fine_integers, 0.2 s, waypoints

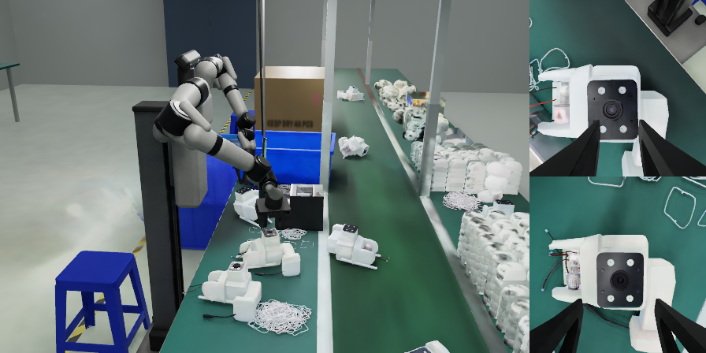R 308 -244 148, -12 30 -95, 95 32 -1, 58. L 164 146 147, -11 -36 -93, -74 65 -16, 30. Camera 440 -1755 870, -9 93 -34, 99 10 0
30811,-24403,14802,-16690,-23139,-2637,5812,16422,14584,14688,11472,-26186,4171,2997

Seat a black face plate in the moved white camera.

30825,-24389,14755,-16711,-23274,-2549,5868,17278,14067,16288,11498,-26369,4149,5880
